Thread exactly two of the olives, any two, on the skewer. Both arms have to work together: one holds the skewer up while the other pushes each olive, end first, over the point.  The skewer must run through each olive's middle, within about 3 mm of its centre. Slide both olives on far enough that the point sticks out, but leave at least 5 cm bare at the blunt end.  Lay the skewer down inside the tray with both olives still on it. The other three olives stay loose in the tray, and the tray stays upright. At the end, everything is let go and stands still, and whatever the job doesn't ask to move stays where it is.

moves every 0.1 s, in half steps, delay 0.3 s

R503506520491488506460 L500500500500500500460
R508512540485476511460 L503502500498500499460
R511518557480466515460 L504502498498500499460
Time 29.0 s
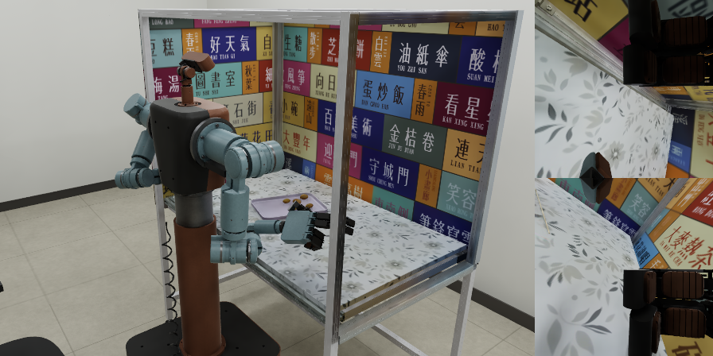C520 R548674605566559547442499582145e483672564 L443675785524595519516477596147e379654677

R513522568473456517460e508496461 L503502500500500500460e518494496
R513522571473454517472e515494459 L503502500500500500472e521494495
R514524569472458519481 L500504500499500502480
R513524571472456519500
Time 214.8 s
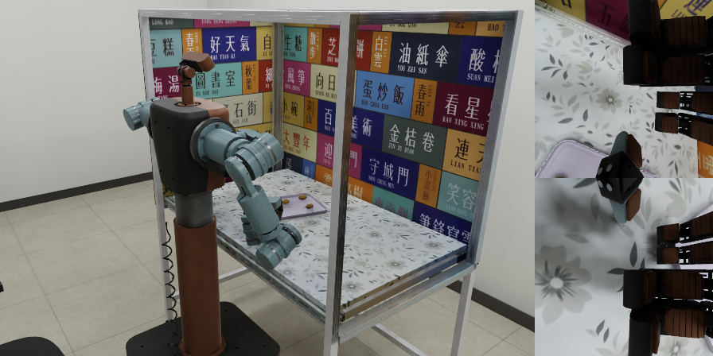C520 R492707688496600495435494424038e513667577 L490664774488599499528505596034e403667731

R499500504
R499500504
R499500504
R499500504
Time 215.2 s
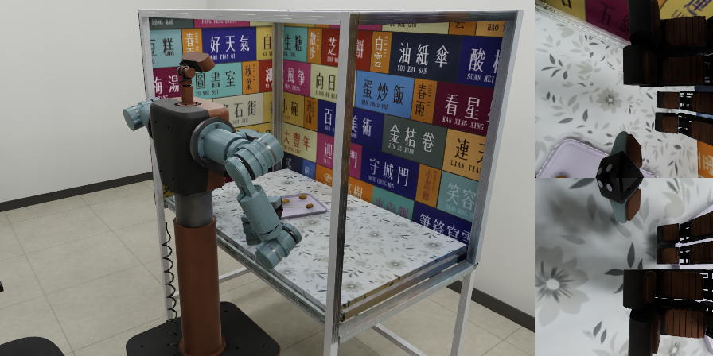C520 R492707689496600495435494424038e513667577 L490664774488599499528505596034e403667731

R499500504
R501500506
R499500504
R500500503
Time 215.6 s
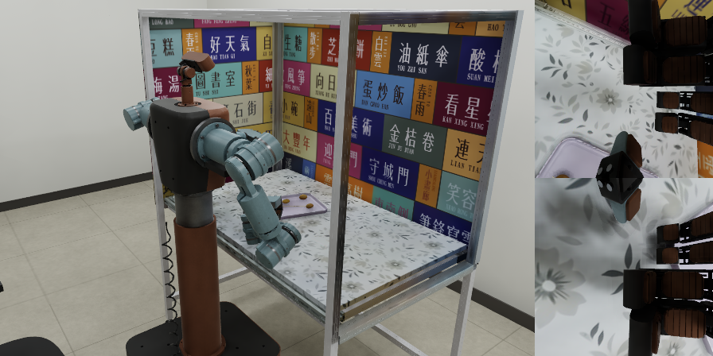C520 R492707690496600495435494424037e513667578 L490664774488599499528505596034e403667731

hold
hold
hold
hold
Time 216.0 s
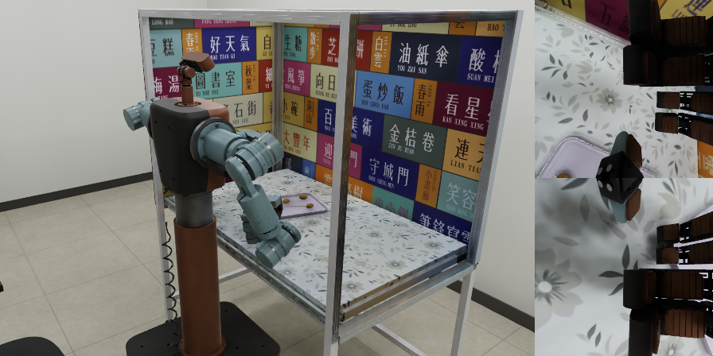C520 R492707691496600495435494424037e513667579 L490664774488599499528505596034e403667731

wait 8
R500496500
R498492499
R500476497
R501462496
R512446484
R521434471
R534440460
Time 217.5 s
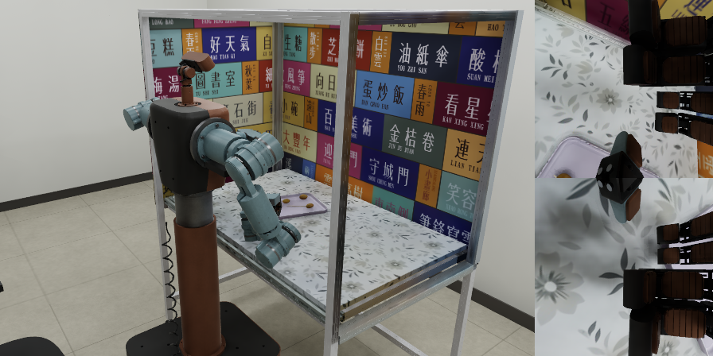C520 R491702690496600495436493423038e514667577 L490664774488599499528505596034e403667731

R544450453
R548454451
R546454449
R546452449
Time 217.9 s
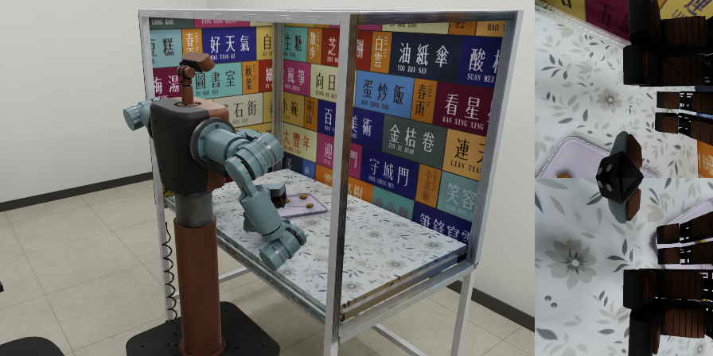C520 R498690682495600495436493423038e519665570 L490664774488599499528505596034e403667731

R548452451
R536466464
R522478476
R511488488
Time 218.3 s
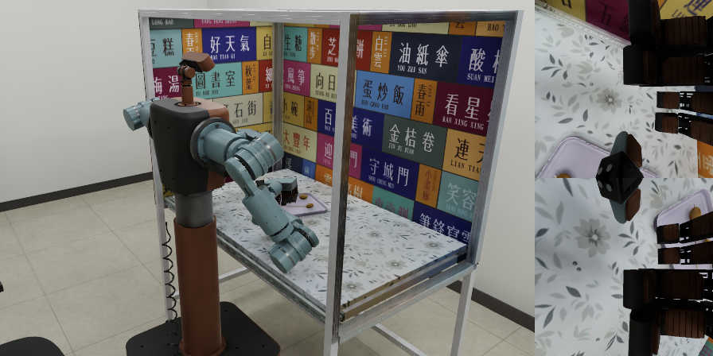C520 R508679671495600495436493424038e526660560 L490664774488599499528505596034e403667731

R504498498
hold
hold
hold
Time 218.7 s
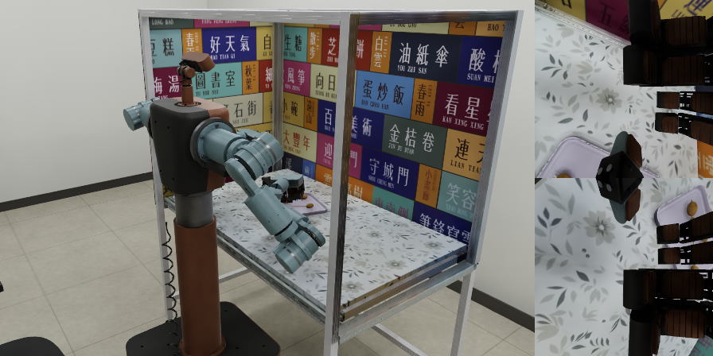C520 R511677668495600495436493424039e529657555 L490664774488599499528505596034e403667731

hold
hold
hold
hold
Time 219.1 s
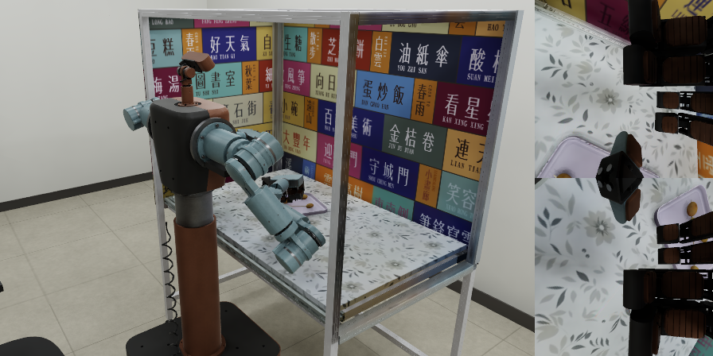C520 R511677668495600495436493424039e529657555 L490664774488599499528505596034e403667731

hold
hold
hold
hold
